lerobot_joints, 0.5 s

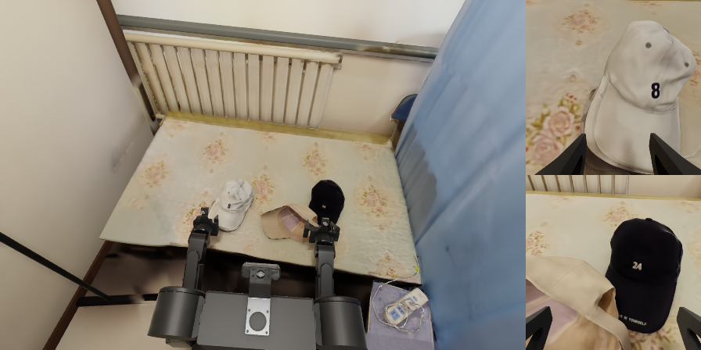R joints 1 6 -3 -114 -5 -1 43, 446 -244 166, 94 -3 -34, -2 -100 1, 99. L joints 2 -9 3 111 12 -3 -49, 455 235 153, 89 -8 -44, -8 -100 2, 49. Camera -118 -3 1204, 62 2 -79, 5 -100 2
{"right_j1.pos": 0.8, "right_j2.pos": 5.9, "right_j3.pos": -2.7, "right_j4.pos": -113.6, "right_j5.pos": -5.4, "right_j6.pos": -0.5, "right_j7.pos": 42.8, "right_grip.pos": 99, "left_j1.pos": 1.7, "left_j2.pos": -8.9, "left_j3.pos": 3.1, "left_j4.pos": 111.2, "left_j5.pos": 12.0, "left_j6.pos": -3.0, "left_j7.pos": -49.4, "left_grip.pos": 49}

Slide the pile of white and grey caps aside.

{"right_j1.pos": 0.8, "right_j2.pos": 5.9, "right_j3.pos": -2.7, "right_j4.pos": -113.6, "right_j5.pos": -5.4, "right_j6.pos": -0.6, "right_j7.pos": 42.8, "right_grip.pos": 99, "left_j1.pos": 9.4, "left_j2.pos": -20.8, "left_j3.pos": 3.7, "left_j4.pos": 100.5, "left_j5.pos": 24.2, "left_j6.pos": -12.6, "left_j7.pos": -64.4, "left_grip.pos": 49}
